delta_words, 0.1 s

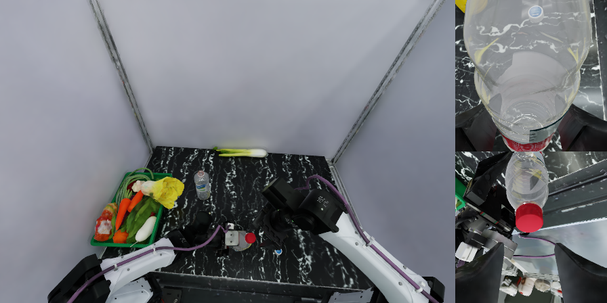R 101 590 214, -31 93 20, 71 36 -61, 52. L 43 749 247, 91 41 5, -4 20 -98, 54. Camera 868, 1 72 70, 100 -1 0

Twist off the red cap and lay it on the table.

R left 10 down 28 away 6 tipaway 1 tipleft 1 open 1 L right 0 tipaway 0 close 40
